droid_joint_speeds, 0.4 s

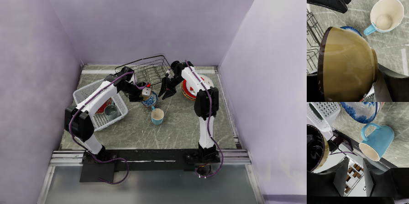R joints 18 123 112 -76 -43 23, 335 -63 174, -18 66 -73, -12 -75 -65, 32. L joints -28 96 85 -51 35 68, 316 57 197, 7 -70 -72, -95 17 -25, 53. Camera -178 3 969, 51 -2 -86, -1 -100 1

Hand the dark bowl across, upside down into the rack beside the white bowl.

[0.02, -0.11, -0.27, 0.43, 0.46, -0.22, 0.65, 0.12, 0.31, 0.37, 0.12, -0.03, -1.00, 0.86]
